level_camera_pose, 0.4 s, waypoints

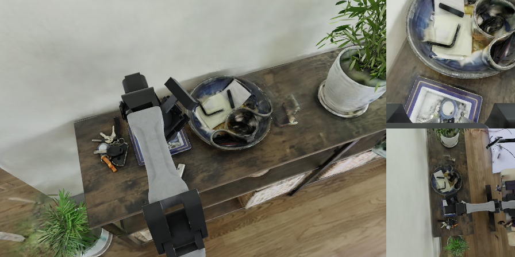R -73 688 380, 41 82 38, 62 6 -78, 38. Camera 757, 0 87 50, 100 0 0
R482672345541582538562506422038

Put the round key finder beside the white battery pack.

R483680347543583537563502422038
